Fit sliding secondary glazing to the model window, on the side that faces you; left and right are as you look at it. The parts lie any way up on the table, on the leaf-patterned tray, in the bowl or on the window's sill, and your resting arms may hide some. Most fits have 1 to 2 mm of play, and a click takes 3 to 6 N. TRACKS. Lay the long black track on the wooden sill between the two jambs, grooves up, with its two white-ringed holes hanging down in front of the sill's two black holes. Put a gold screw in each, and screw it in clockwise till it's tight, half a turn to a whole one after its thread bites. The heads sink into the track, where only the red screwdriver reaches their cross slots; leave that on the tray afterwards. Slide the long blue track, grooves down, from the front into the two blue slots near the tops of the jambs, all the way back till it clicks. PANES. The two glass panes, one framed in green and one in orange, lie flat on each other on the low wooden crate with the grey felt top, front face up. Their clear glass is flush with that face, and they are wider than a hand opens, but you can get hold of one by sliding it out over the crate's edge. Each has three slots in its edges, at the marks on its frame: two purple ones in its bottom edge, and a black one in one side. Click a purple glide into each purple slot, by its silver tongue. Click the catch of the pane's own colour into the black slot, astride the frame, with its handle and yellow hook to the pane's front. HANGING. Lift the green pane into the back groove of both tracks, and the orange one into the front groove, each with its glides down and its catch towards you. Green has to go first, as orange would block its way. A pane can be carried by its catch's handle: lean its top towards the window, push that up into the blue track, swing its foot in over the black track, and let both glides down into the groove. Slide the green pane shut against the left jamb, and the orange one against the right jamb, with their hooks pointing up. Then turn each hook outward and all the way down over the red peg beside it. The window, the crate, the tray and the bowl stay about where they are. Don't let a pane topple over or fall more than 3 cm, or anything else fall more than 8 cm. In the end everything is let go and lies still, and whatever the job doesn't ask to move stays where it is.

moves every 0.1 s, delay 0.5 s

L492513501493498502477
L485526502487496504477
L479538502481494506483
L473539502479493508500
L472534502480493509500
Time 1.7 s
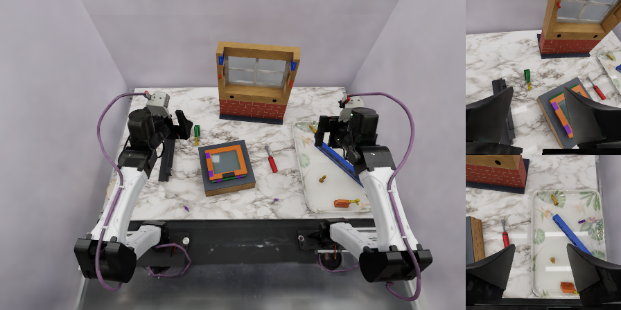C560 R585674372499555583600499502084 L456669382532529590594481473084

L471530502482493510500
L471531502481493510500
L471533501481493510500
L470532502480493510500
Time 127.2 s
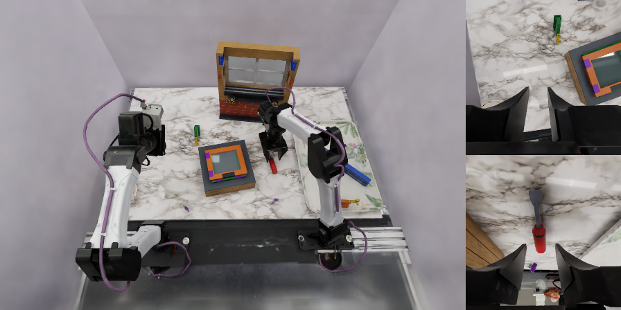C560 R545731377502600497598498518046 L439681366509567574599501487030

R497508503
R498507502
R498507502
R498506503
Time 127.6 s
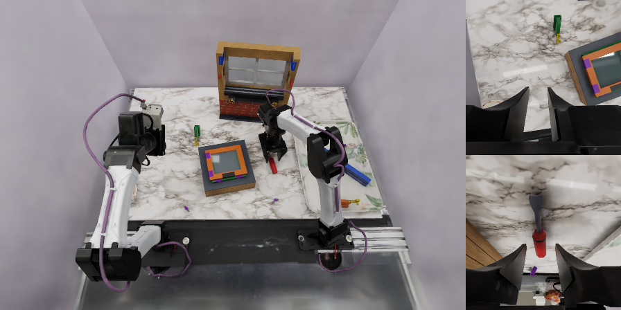C560 R545733378502600498598499518046 L439681366509567574599501487030

R498506502
R498505502
R499503502
hold
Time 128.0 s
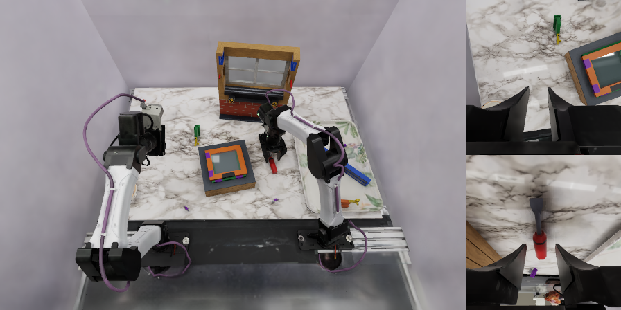C560 R545734378501600499598499518046 L439681366509567574599501487030

hold
hold
hold
R500499500501500500460
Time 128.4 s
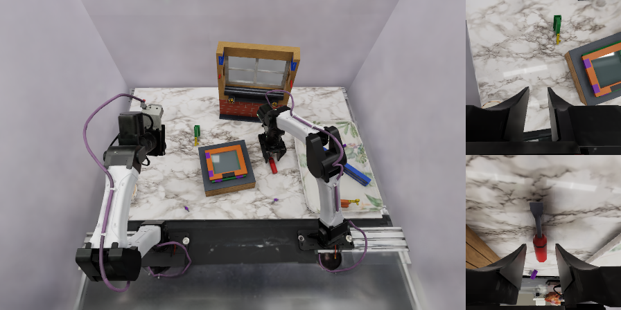C560 R545735378502600499598499518046 L439681366509567574599501487030

R499499500501500500460
R500499500501500500468
R500499500500500500480
R500499500500500500480
R500499500500500500480
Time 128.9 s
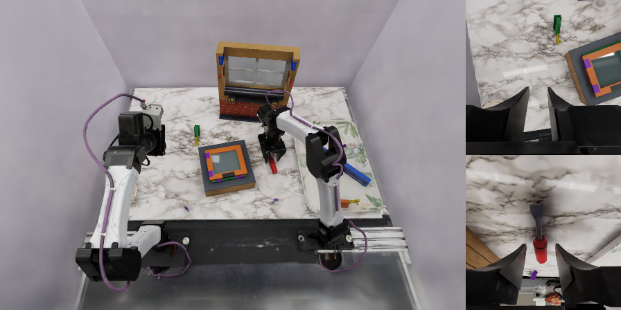C560 R545735378501600499598499518039 L439681366509567574599501487030

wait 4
R501490500 L511503490501501502511
R501480500 L521506480503503504511
R501470499 L530510471504504505508
R500471501 L523511477503503504500
R497467499500503503490 L521513484503500504500
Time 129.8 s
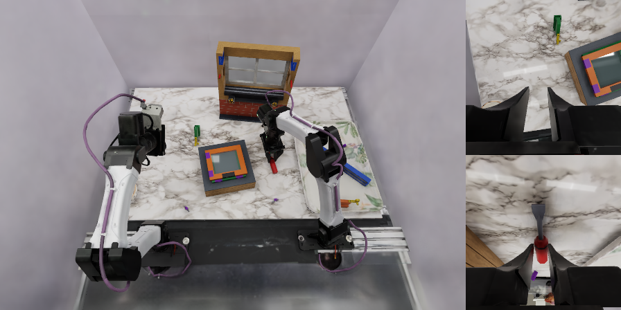C560 R544735379501600499598499518021 L439681366509567574599501487030

R495464496498506505490 L524517489503499505500
R492458495497508508490 L533521487504500506500
R492463495498508507490 L524516492504499504500
R491467493497509509490 L521510499507496503500
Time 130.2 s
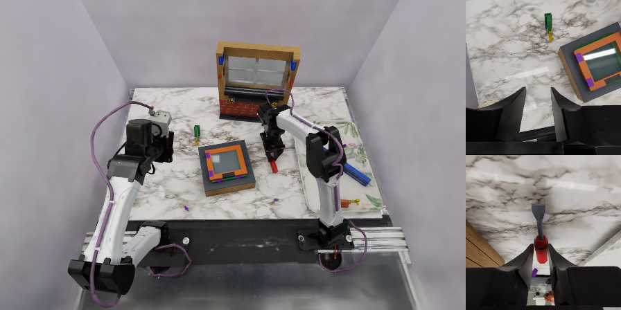C560 R544733379501600499598499518021 L446681359513564576598505480040

R491468491496511510490 L522509506509494503500
R488465492496513512490 L535514505510498504500
R490467496498511510490 L528512505508498503500
R488465496498512511490 L526512507508497503500
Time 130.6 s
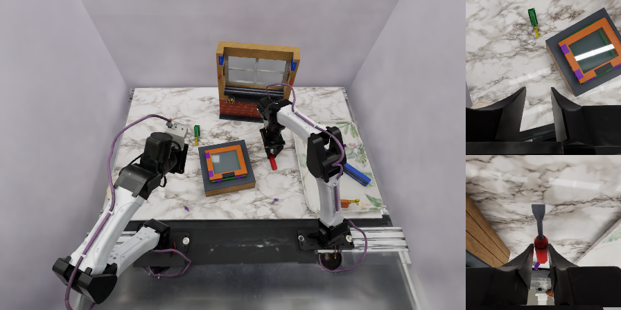C560 R542727379499600497599502516021 L457686353516563576595510471040

R487464495498512512490 L527511508509496503500
R485462494497514513490 L537513505511499504500
R488465495498511511490 L530511504509499503500
R487464495498512512490 L528511505509498503500
